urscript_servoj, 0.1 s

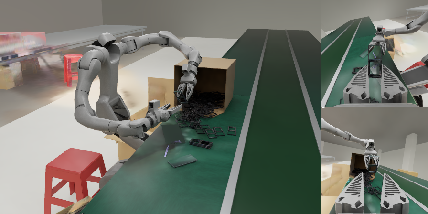R joints -88 -28 7 -94 31 6 78, 471 -94 214, 30 95 8, 94 -31 14, 73. L joints -24 60 120 -101 -60 1 -52, 493 11 233, -3 -78 -63, -98 14 -13, 48. Camera 946 -1674 810, -31 89 -34, 94 33 0
servoj([-1.5417, -0.4853, 0.1254, -1.6367, 0.5355, 0.1065, 1.3528]) # right
rq_move(101) # right
servoj([-0.4117, 1.0475, 2.0876, -1.7665, -1.0397, 0.0209, -0.9153]) # left
rq_move(153) # left

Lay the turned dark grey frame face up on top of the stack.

servoj([-1.3858, -0.6191, -0.0837, -1.4548, 0.6967, 0.2468, 1.3681]) # right
servoj([-0.3398, 1.0076, 2.0614, -1.6685, -1.0428, -0.1135, -0.9545]) # left
rq_move(168) # left
